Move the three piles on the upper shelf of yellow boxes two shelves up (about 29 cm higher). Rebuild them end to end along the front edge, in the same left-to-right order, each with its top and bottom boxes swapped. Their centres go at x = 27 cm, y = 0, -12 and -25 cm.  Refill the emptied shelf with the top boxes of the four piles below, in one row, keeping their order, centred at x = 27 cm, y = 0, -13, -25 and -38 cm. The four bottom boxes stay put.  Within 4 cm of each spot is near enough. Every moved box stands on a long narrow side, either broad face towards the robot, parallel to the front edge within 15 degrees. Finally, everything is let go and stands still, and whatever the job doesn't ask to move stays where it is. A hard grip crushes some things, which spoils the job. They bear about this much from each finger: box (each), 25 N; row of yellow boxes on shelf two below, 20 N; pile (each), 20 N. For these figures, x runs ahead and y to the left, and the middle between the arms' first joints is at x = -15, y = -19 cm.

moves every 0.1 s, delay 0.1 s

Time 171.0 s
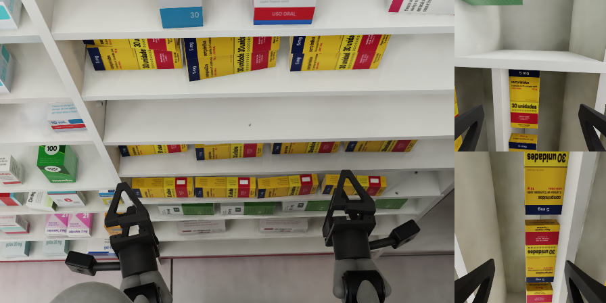C567 R550729334497509600500600491067e587670227 L458729327476511597498401511089e451667216

hold
hold
hold
hold
hold
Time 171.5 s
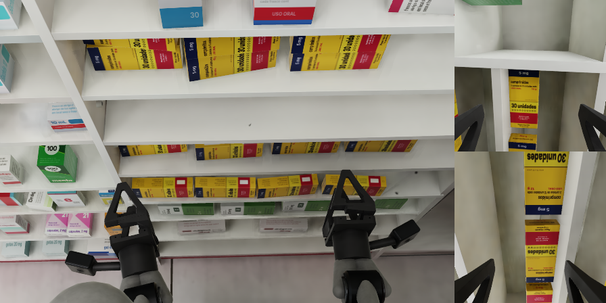C567 R550729334497509600500600491067e587670227 L458729327476511597498401511089e451667216

hold
hold
hold
hold
hold
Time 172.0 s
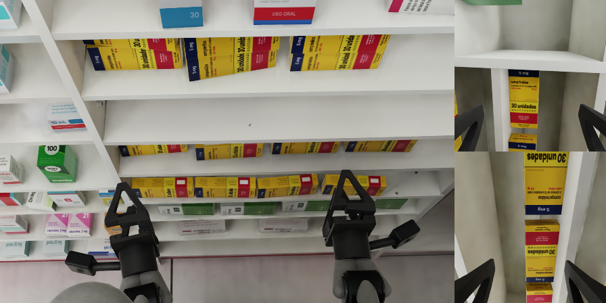C567 R550729334497509600500600491067e587670227 L458729327476511597498401511089e451667216

done
